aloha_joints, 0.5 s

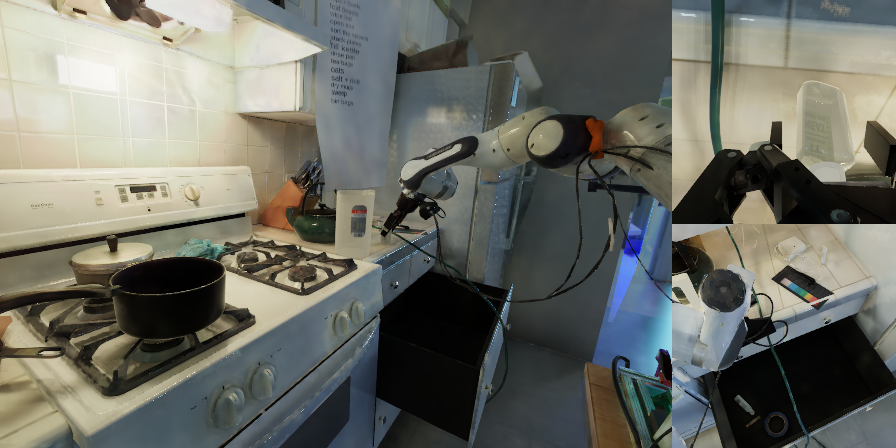R joints -40 53 13 -66 9 144 -45, 756 -436 52, 49 -3 -87, -6 100 -7, 64. Camera 262 658 328, 54 -81 -21, -83 -56 5
[-0.706, 0.923, 0.218, -1.147, 0.154, 2.512, -0.778, 0.73]

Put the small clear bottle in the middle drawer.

[-0.706, 0.933, 0.219, -1.131, 0.154, 2.507, -0.788, 0.01]
